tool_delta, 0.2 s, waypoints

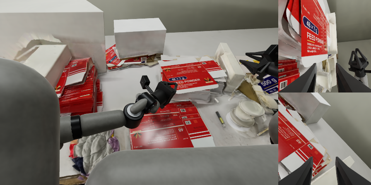R 452 319 502, -51 14 85, 62 -62 48, 34. L 149 406 413, 69 16 71, 23 -97 -1, 29. Base. Camera 543, 1 73 68, 100 -1 0

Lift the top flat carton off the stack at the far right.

R498501499499500500500 L495498503499501499499 B500500500
